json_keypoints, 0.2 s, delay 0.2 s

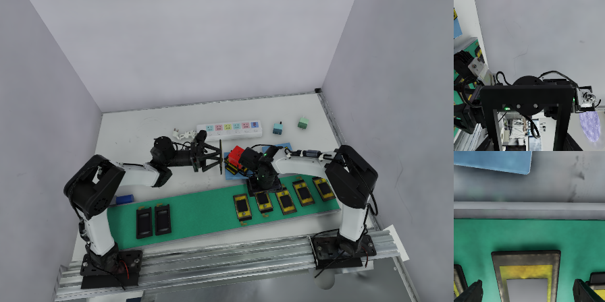R 219 -143 49, 1 1 -100, 13 -99 -1, 77. L 289 15 216, -2 -100 1, -1 1 100, 57. Camera -180 -6 967, 55 -1 -84, -6 -100 -3
{"right": {"points": [217.9, -144.5, 169.1, 212.2, -94.8, 49.7, 224.9, -191.1, 48.5]}, "left": {"points": [291.9, 134.9, 215.0, 289.0, 15.3, 254.2, 289.6, 14.6, 177.7]}}

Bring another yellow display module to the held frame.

{"right": {"points": [220.5, -140.1, 158.9, 211.6, -92.4, 38.8, 227.1, -188.6, 39.0]}, "left": {"points": [292.0, 134.9, 215.1, 289.1, 15.2, 246.5, 289.6, 14.7, 185.7]}}
